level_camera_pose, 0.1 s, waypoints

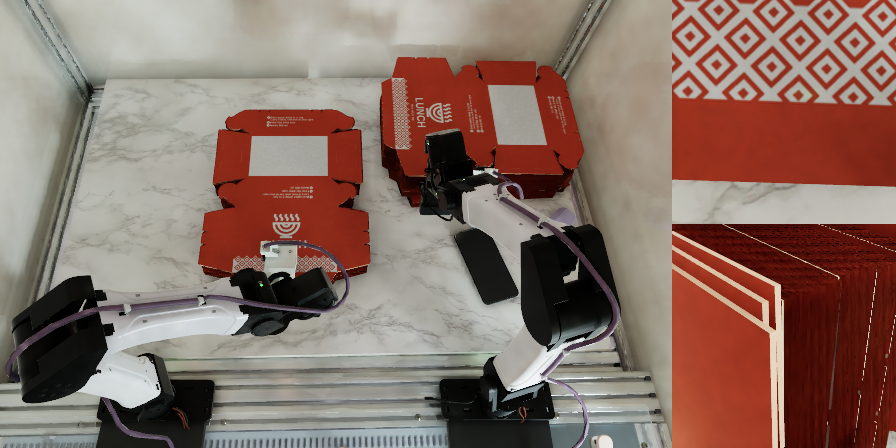R 213 865 564, 2 76 65, -1 66 -76, 92. L -83 888 322, 0 85 53, 100 -1 1, 93. Camera 967, 1 89 46, 100 -2 0
R553716391502576565499566424092 L479722331500585553600499501093

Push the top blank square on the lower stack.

R552719392500575567500567425093 L480722332501585552600499500093
